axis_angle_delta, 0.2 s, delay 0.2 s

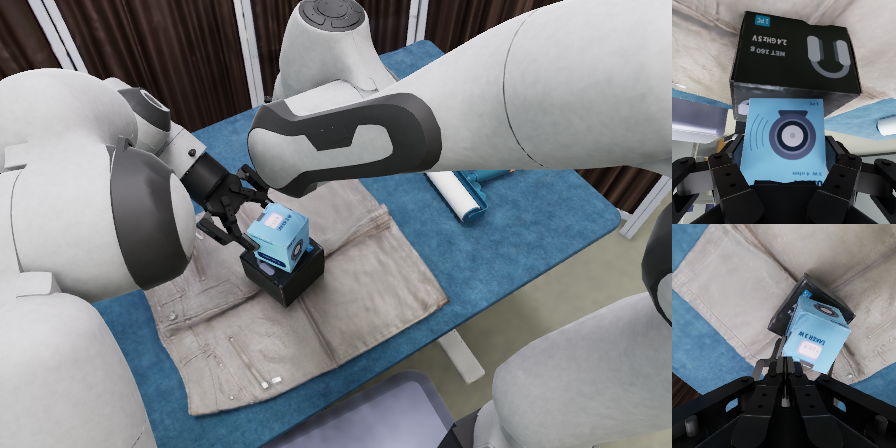R 458 -74 246, 20 14 -97, -82 57 -8, 1. L 465 -24 134, -65 -50 -57, 61 -79 -1, 66. Camera -53 94 903, 51 -25 -83, -44 -90 0

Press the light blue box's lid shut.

right position: -0.9 -5.4 2.3; rotation: 0.55 -0.55 0.63 1.4; gripper: 0.0
left position: 0.1 -0.1 -0.3; rotation: 0.52 0.82 0.23 0.2; gripper: 6.6
